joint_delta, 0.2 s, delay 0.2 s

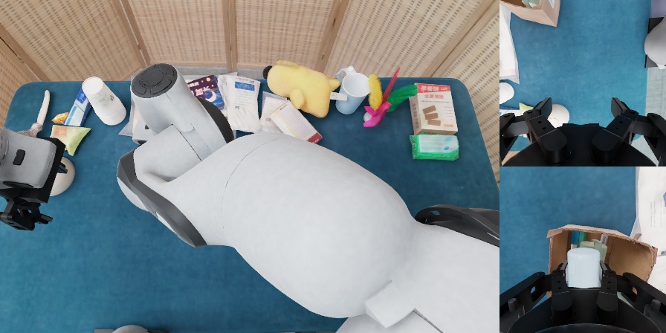R joints 53 15 -12 -123 2 134 -86, 420 109 136, -2 -6 -100, 99 -16 -1, 41. L joints 7 -42 10 -158 8 116 59, 307 346 275, 0 0 -100, -100 6 0, 85. Camera 147 -11 853, 36 0 -93, 3 -100 1

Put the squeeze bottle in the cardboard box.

R498522503510505519493513 L500500500500500500500499
